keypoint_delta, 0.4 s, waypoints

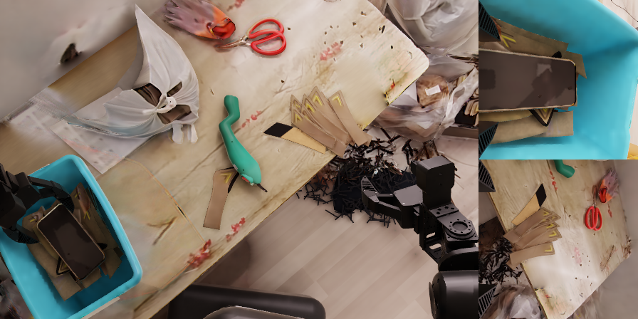R 289 851 173, -22 71 67, 95 1 31, 94. L -394 953 70, 39 82 -42, -73 -1 -68, 88. Camera 1074, 0 97 22, 100 0 0

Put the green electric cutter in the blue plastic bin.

R500500500500500500500500500 L560421537458510511487511489
